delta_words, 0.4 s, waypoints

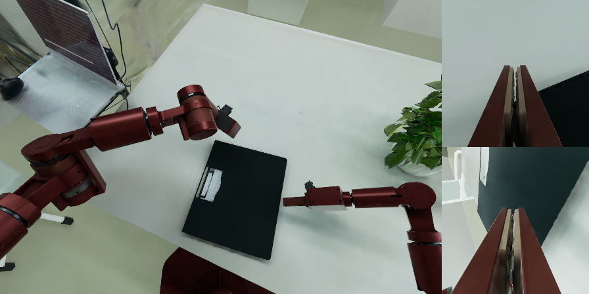R 196 610 143, -84 54 8, 55 83 8, 0. L 15 598 398, 27 90 33, 78 0 -63, 1. Base. Head 0 62. Camera 690, 0 88 47, 100 0 0

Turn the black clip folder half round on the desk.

R left 45 down 6 near 78 tipaway 9 ccw 29 tipright 21 close 1 L right 3 down 20 near 1 tipaway 0 close 1 B500500500 E500500
